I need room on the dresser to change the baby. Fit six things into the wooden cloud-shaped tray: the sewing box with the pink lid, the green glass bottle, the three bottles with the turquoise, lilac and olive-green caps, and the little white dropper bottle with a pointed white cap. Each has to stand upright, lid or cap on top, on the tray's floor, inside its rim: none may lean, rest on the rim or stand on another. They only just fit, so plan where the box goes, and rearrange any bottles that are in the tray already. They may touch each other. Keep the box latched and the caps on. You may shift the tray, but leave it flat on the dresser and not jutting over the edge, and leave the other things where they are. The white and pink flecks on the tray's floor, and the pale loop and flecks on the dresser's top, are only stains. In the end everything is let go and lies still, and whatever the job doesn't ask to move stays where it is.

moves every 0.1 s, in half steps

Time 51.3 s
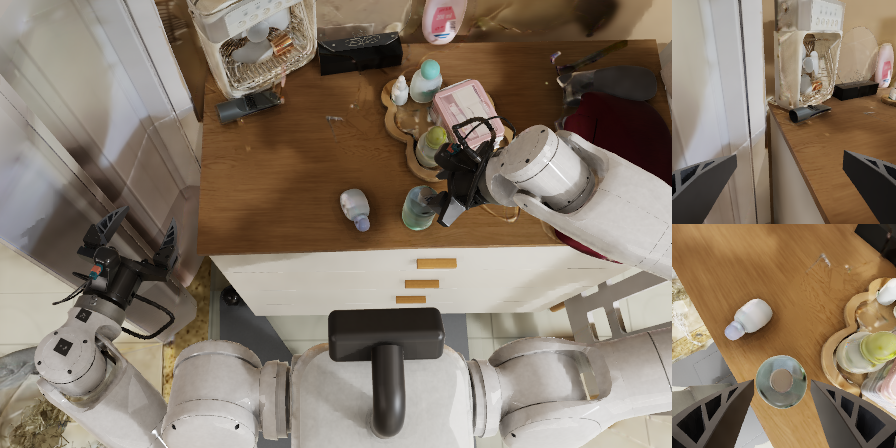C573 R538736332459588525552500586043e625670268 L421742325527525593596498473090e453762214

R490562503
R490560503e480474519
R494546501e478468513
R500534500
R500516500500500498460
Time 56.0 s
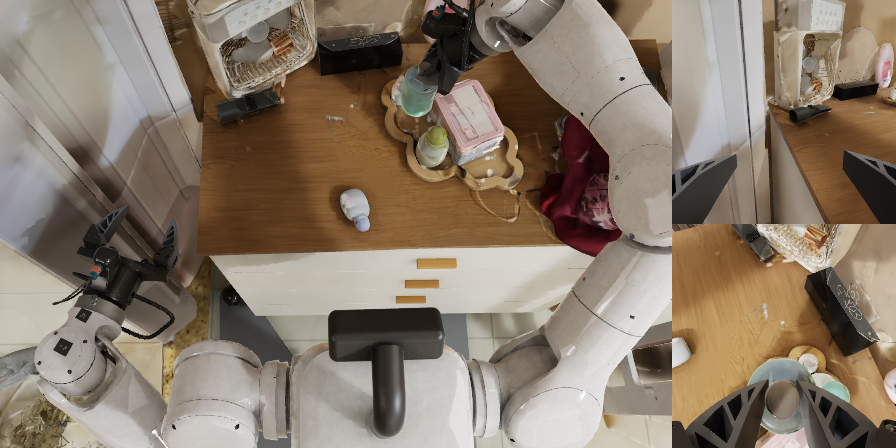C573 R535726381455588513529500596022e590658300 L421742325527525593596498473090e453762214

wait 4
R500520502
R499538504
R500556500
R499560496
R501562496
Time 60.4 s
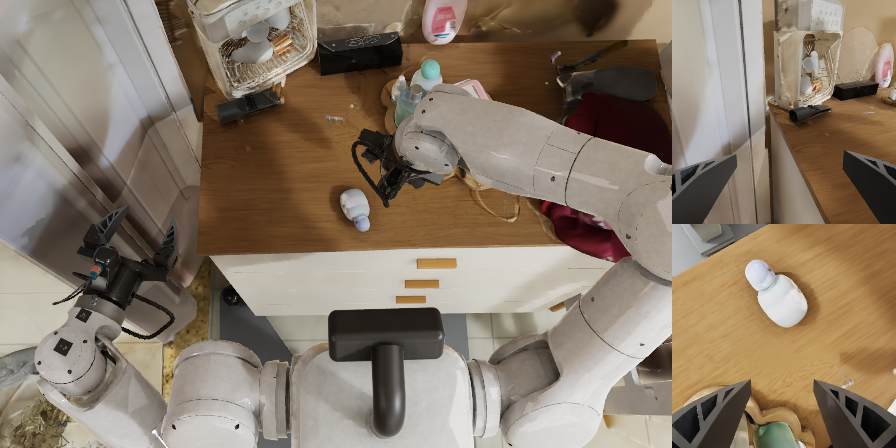C573 R519744345480596518412474540047e588647290 L421742325527525593596498473090e453762214

R481504466515464490500e499496494
R479504465515466490500
R479502467514466488500
R479504467514464488500
R479504467515464490500
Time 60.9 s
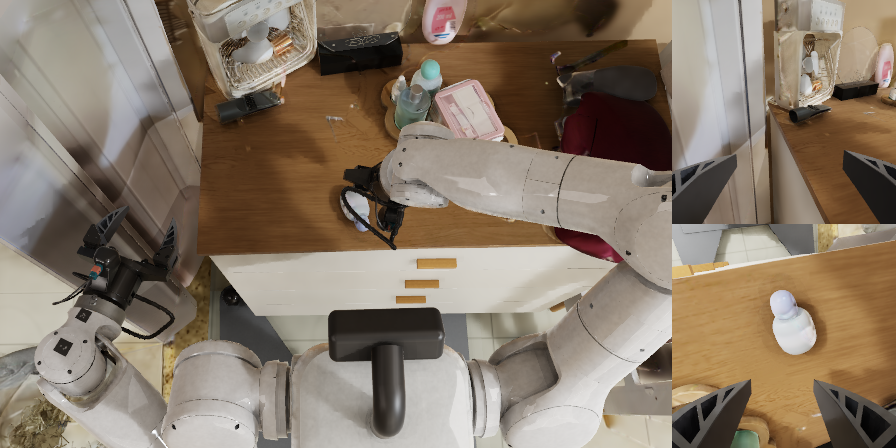C573 R515746337484596524402481509047e585644287 L421742325527525593596498473090e453762214

R481504464515464490500
R481504466515464490500
R481504468513466490500
R482504472511472490500
R485502480511478492500
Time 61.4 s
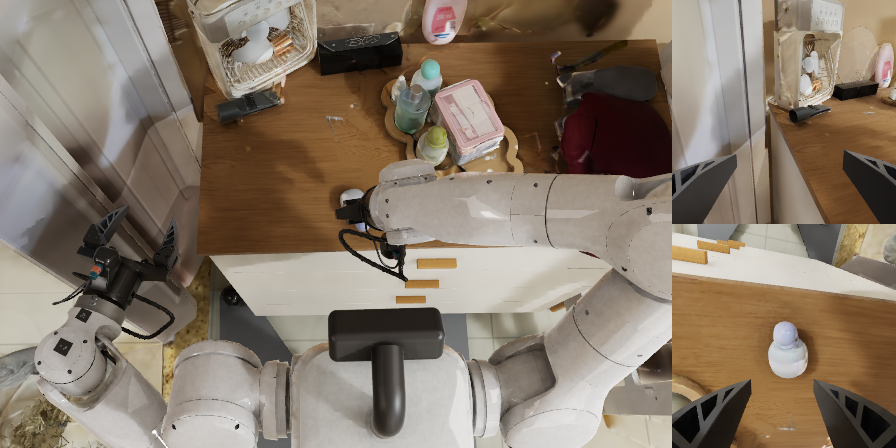C573 R512748329485594530402491480047e582642286 L421742325527525593596498473090e453762214

R490500489508486497500e501502504
R491504495504492499500e505506507
R491510495502494500500
R493512493504492499500
R491512493504492499500
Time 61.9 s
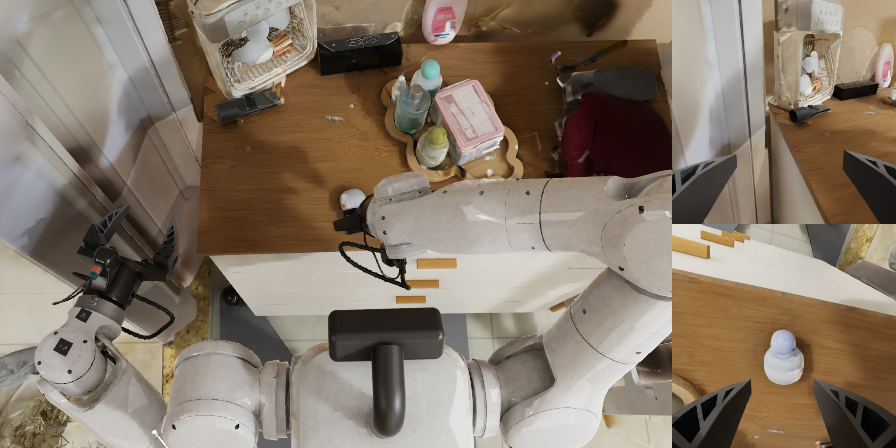C573 R511750328485594532404494473047e581642287 L421742325527525593596498473090e453762214

R493512493502492500500
R493508495502494500500
R496504499
R496500501
R496500501
R496500501
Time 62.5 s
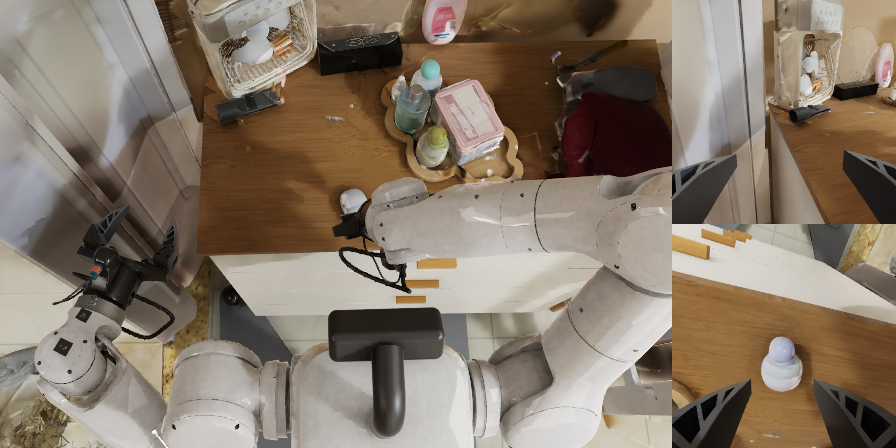C573 R511751327485594532405495471047e580642288 L421742325527525593596498473090e453762214

R496500501
R496498501
R496498501
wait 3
R497524505
R495550509498500502500
R499562508
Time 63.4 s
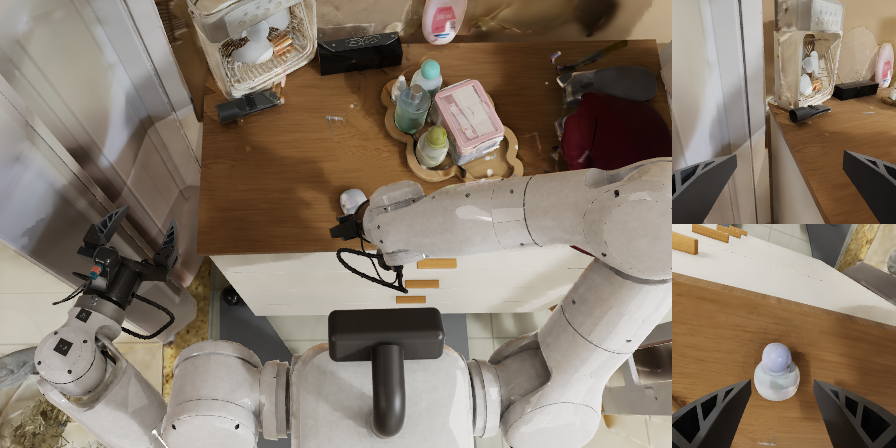C573 R509757328483593532405493470047e578644292 L421742325527525593596498473090e453762214

R501560508
R501546506
R503534504
R501516504500500500460
R502506502500500500460
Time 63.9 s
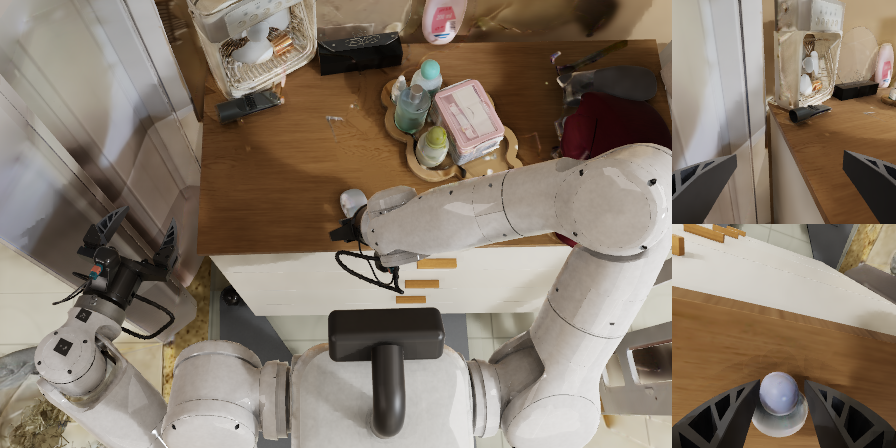C573 R509766329483593531405493470034e574648298 L421742325527525593596498473090e453762214

R502502502500500500466
R502502502500502500474
R502502502500502500474
R502502500500500500474
R510486503494510501490
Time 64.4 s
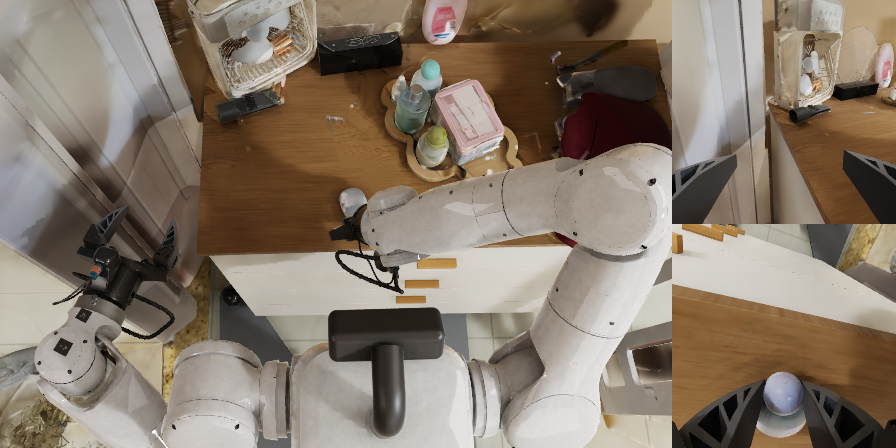C573 R508766329483593532405492470026e574648298 L421742325527525593596498473090e453762214

R519470505490522503490
R522464515489530506490
R521470517487532508490
R523476517487534508490
R527480516487536506490
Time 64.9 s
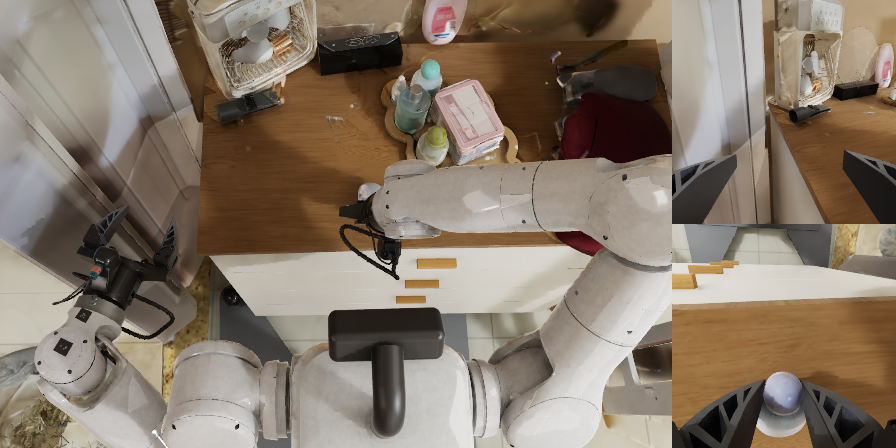C573 R515760331486596522401486500026e582648294 L421742325527525593596498473090e453762214

R527480516487536506490
R527480518487534506490
R527480518487534506490
R527482516487536506490e534514495
R527482516487536506490e534514497
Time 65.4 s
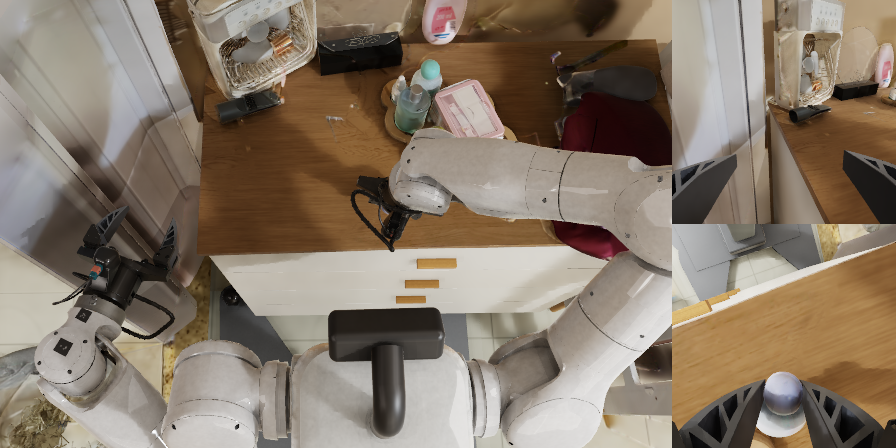C573 R522756334487598513407483534026e589650293 L421742325527525593596498473090e453762214

R522482515485536508490
R525482517485536508490
R527484516485536506490
R528484514487536506490
R526484514487534506490
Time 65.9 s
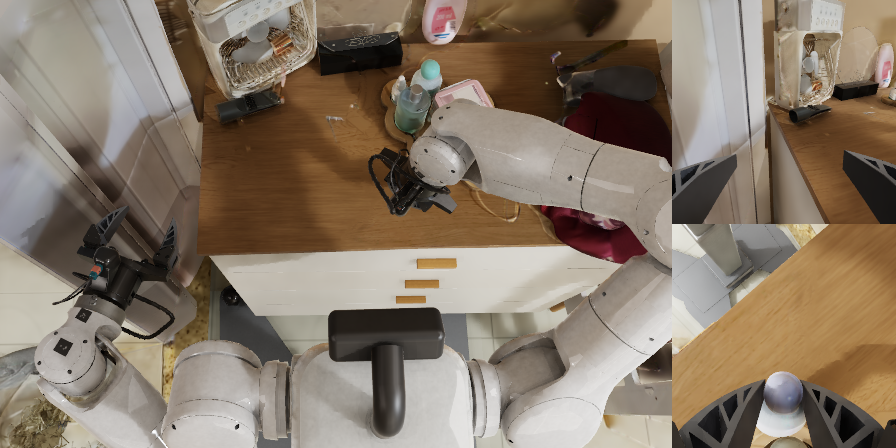C573 R529752336483599503424485563026e596653292 L421742325527525593596498473090e453762214

R528482514485534506490
R527482516485536506490
R529482516487536508490
R529484516487536508490
R529482516487536508490
